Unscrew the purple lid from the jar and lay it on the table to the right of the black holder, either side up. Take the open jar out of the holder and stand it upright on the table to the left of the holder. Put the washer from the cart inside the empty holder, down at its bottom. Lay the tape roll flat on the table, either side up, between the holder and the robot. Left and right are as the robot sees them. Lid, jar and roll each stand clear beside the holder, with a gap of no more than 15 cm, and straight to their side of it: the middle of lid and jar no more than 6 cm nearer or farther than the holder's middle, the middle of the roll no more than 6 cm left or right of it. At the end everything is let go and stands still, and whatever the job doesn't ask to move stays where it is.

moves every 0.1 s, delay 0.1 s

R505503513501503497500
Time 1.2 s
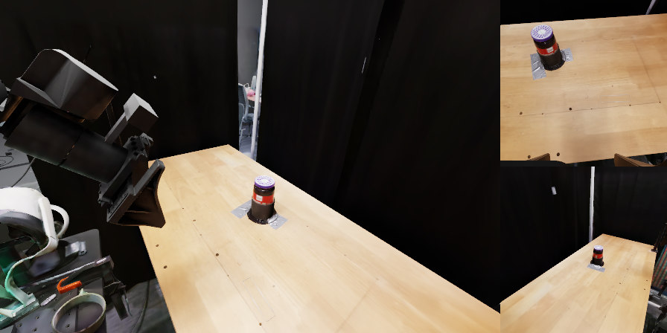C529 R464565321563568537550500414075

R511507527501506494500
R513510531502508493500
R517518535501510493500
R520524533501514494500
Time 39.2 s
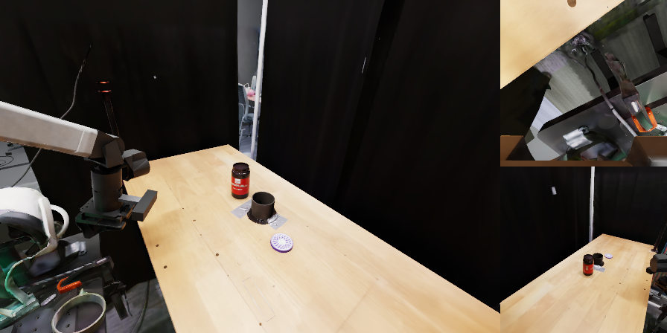C529 R403609348480598498504498400035

hold
hold
hold
hold
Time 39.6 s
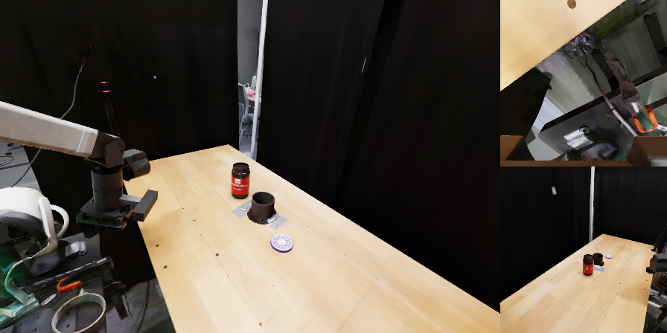C529 R404609348480598498503499400035

hold
R495507499500495499500
R490514499500489499500
R483523498500483499500
R479530500500477498500
R484526500500481498500
R487529500499481498500
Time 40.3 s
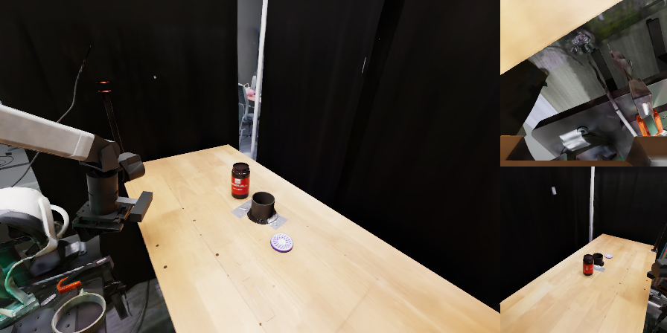C529 R399612348480598497514500401035

R490529498499483497500
R490528498498483497500
R491528496497486497500
R495525497498489497500
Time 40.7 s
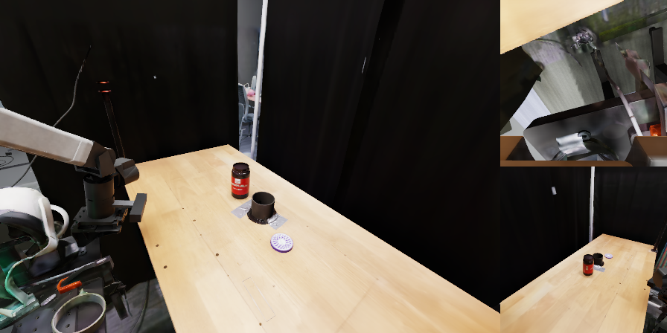C529 R395618348481598496526501404035

R497524496498492497500
R498522495497493497500
R498521496497493497500
R499521496497494497500
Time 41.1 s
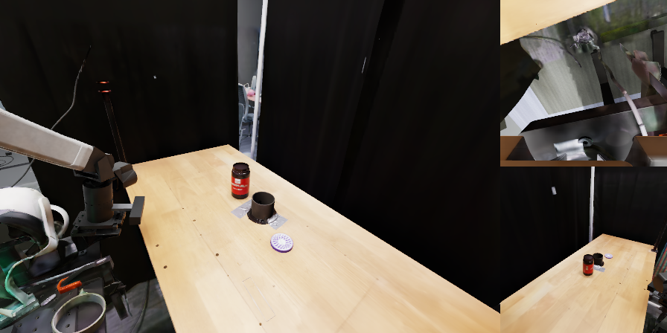C529 R393621348481598496530502404035

R500520495497494497500
R500520495496494497500
R500520495496494497500
R500518495496495498500
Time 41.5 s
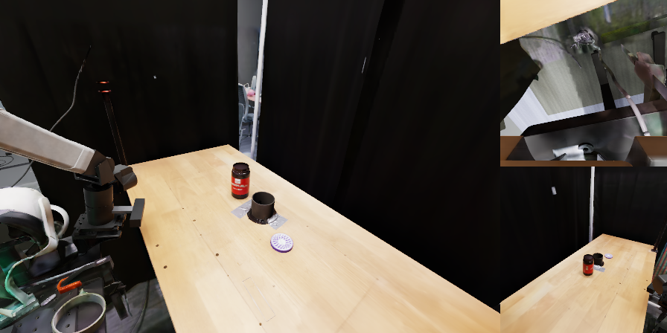C529 R393624348482598496530502405035

R500515495497495498500
R500513495497495498500
R500512495497495498500
R500512495496495498500
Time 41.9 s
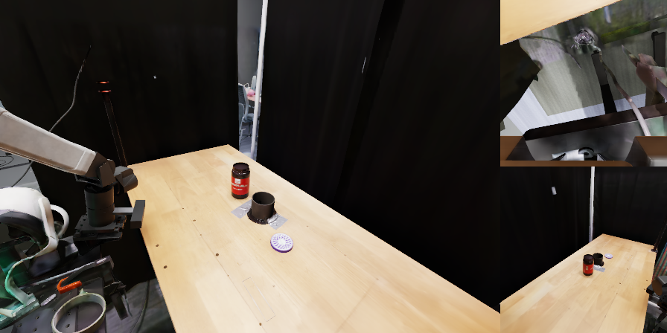C529 R393625348482598496530502405035

R500512494496495498500
R500510495497495498500
R500506498499496498500
R500503499
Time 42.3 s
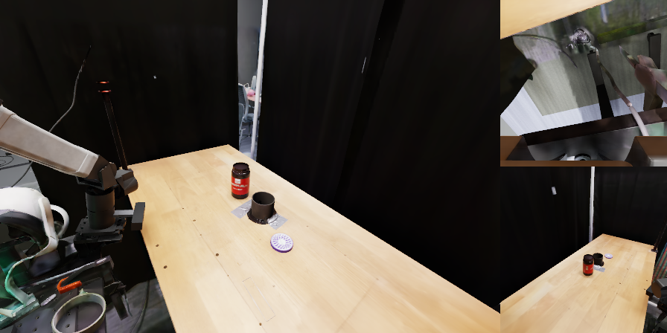C529 R393627347482598493533499406035

R499502500
R499502500
R499502499
R499502499
R499502500
R499502500
R499502499
R499502499
R499502500
R499502499
R498501499
R498501499499500499465
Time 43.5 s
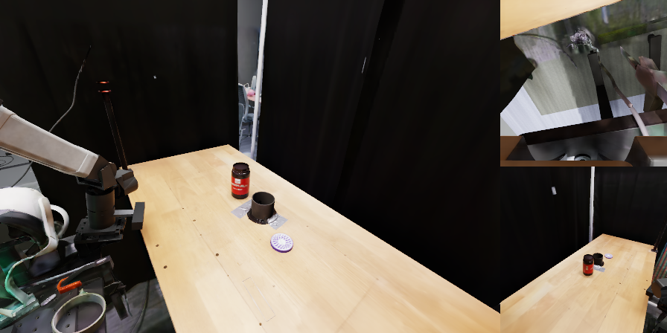C529 R393627347482598493534500406035

R498501499499500499465
R499501498499500499478
R499501497498500499485
R499501497498500499485
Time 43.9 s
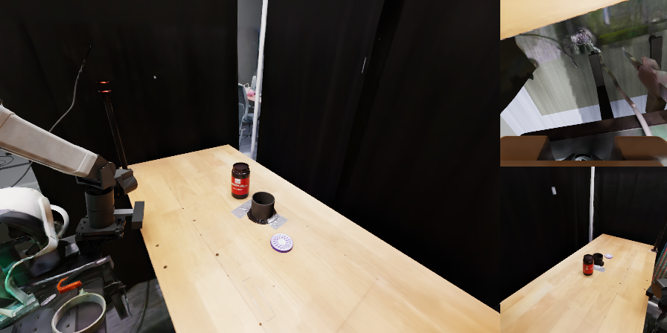C529 R393627348483598494535501406016

R499501497498500499485
R504499495
R509498493
R514489495
R518480497
R522470501
R523461508
R517466508
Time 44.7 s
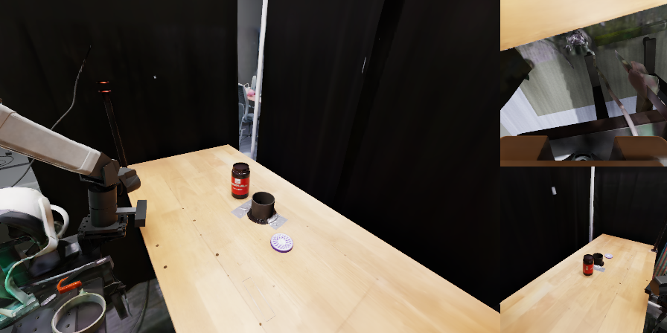C529 R397624347484598492536498407016

R510476502
R505483496
R504485496
R504486499
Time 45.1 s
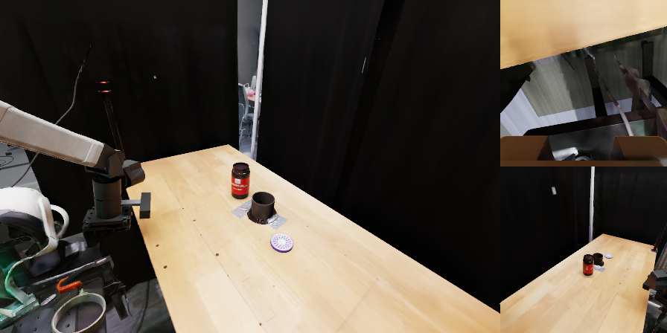C529 R399620348484598491537498407016

R505486501
R505487503502502500490
R504489505503501500490
R502492504
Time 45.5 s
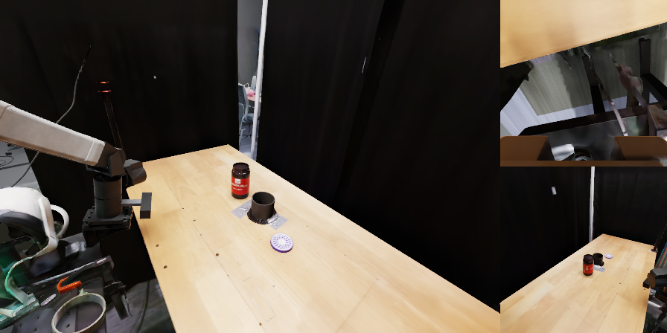C529 R400618348484598491536497407016

R500497502
hold
hold
hold
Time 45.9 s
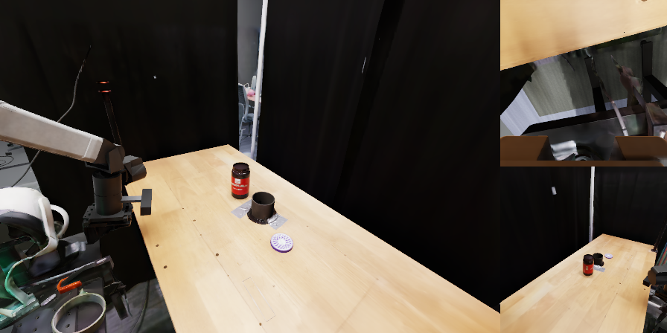C529 R401617348484598492536499407016

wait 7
R505494507503497496490
R512486513505494492490
R520477521508490486490
R526471524509487481490
R532471521508486479490
R535472517507486479490
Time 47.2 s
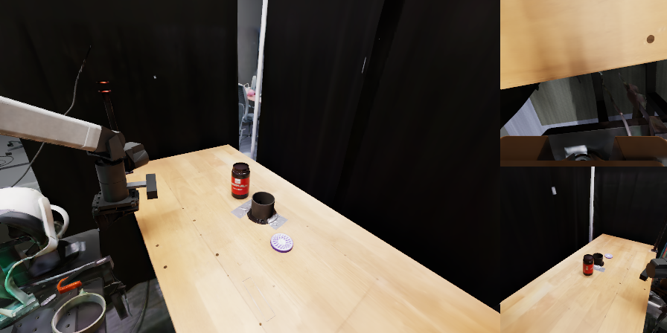C529 R407610356494600502542504409016

R530479511504489482490
R533484507503491483490
R539486507504492484490
R545485509505493484490
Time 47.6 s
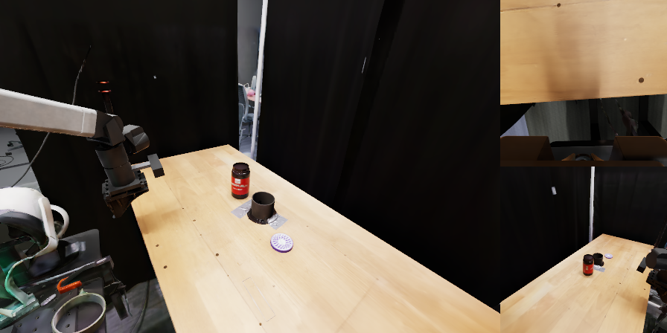C529 R415604361508599508552503415016

R538488508505495486490
R541490511506496487490
R543493513507496487490
R550492515508497486490
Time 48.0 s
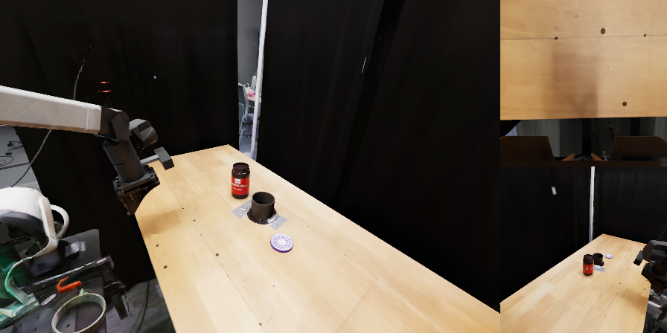C529 R425601362516598512557501418016

R542494514507498488490
R542496514506498488490
R543498515506497488490
R550499515506497488490
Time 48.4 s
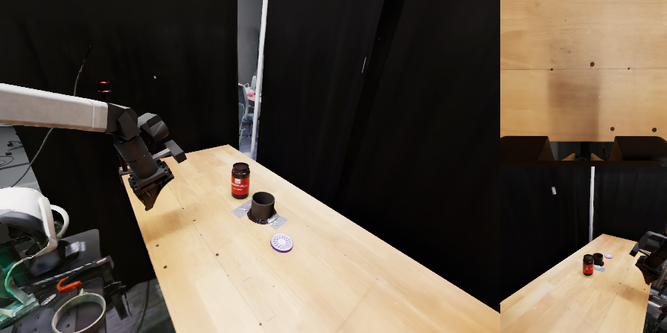C529 R437598365524595521558503419016

R542503513504498490490
R543505513504498490490
R543506513504498490490
R549504515505498489490
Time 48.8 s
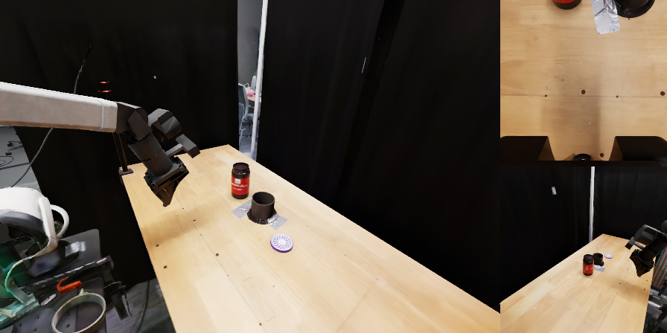C529 R448597367530592526560503420016

R541504513504499490490
R541503514504498490490
R541504515504497490490
R548504517505497490490
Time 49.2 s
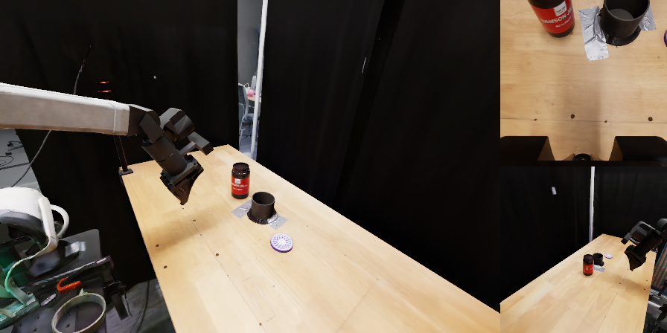C529 R460596369537588531561502421016

R540505513504498492490
R541505512505498492490
R540504514505497492490
R545503518507497491490
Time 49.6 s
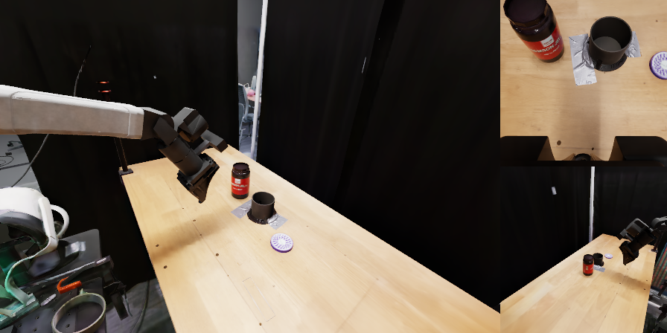C529 R472595370543583534561501421016

R536505516506497493490
R537505515506497493490
R539505516506497492490
R546504519507497491490
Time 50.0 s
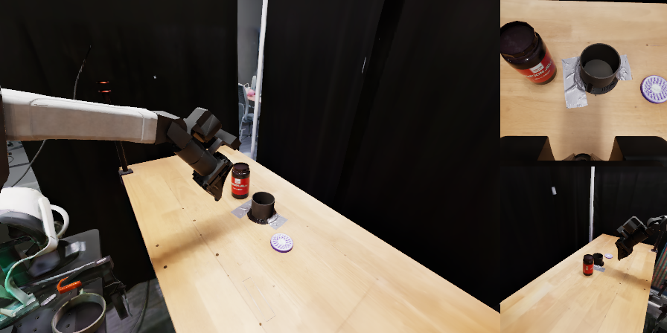C529 R484593372548578539562501422016

R536506515505497493490
R537507516505497493490
R538508518505497493490
R542508522506497492490
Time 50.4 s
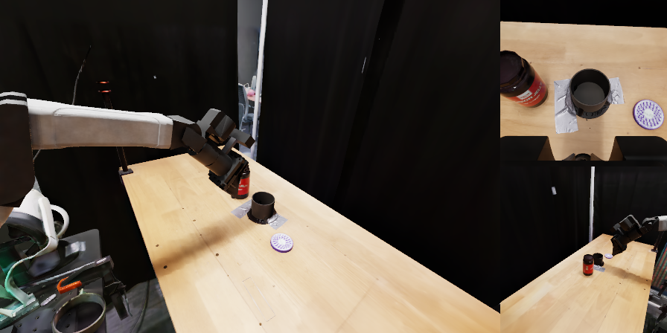C529 R495592375553572544563500423016

R543512524506498492490
R542516525506498493490
R532517523505498495490
R527520524504498496490
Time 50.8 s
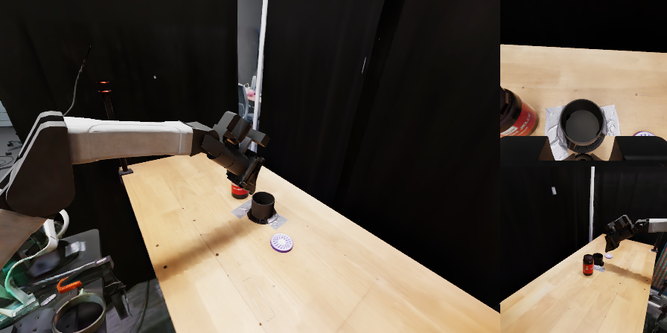C529 R510593381559564549564500424016

R524521525503498496490
R522525524502499497490
R517534519
R508541511498499502490
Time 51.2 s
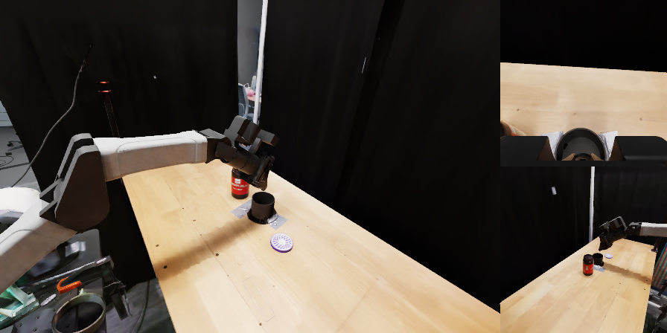C529 R518594388562558553565500424016

R501545505496499504490
R498545502496499505490
R499543502496500504490
R499542503497500504490
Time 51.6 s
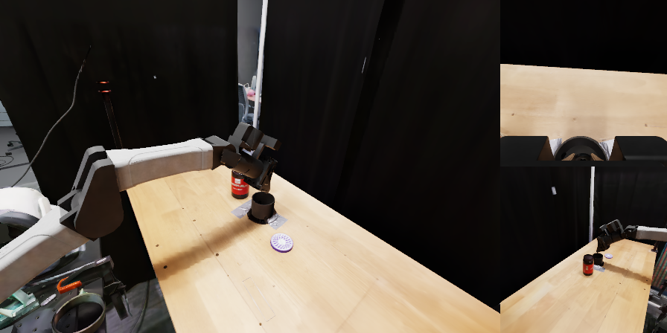C529 R520598390562557553565500424016

R501540504498500503490
R502536505
R503532506500500501490
R504531507
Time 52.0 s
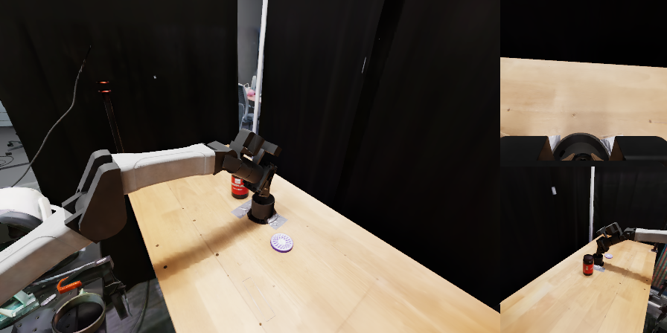C529 R520603390561559553565500424016

R505529508501500499490
R505528508
R504524506
R502525505
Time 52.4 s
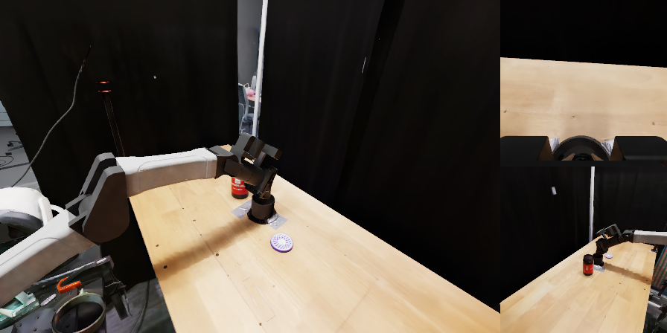C529 R521605391562558553565500424016

R501525504
R500526503
R500526503
R499527503
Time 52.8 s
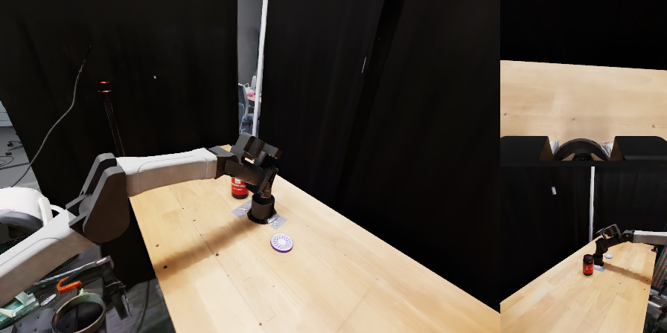C529 R522604391563556554565500424016

R498526502498500502490
R497520501
R498510501
R499501502
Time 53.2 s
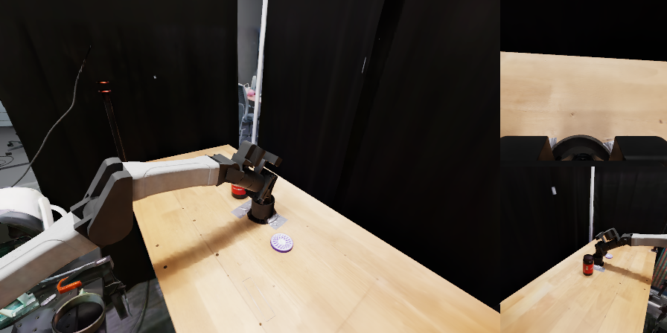C529 R522611391562558553565500424016

hold
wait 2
R500500499500500500514
R500500499500500500509
R500500499500500500509
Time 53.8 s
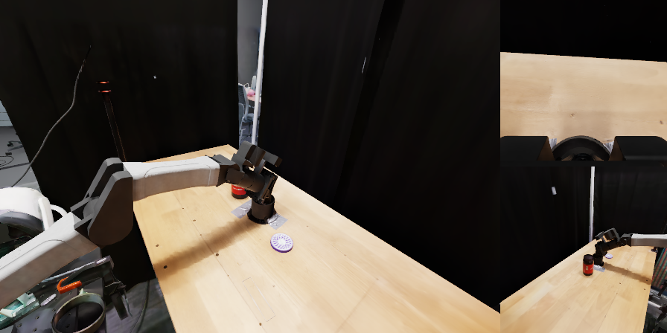C529 R522611392562557554566500425029

R499501498
R499499498
R499499498
R499499498
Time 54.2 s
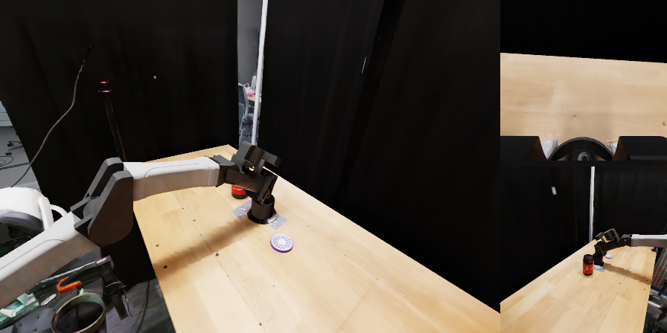C529 R522611392562557554566500425023

R499499498
R498489497
R497479496
R494467494
R491455492
R487449488
R483443484
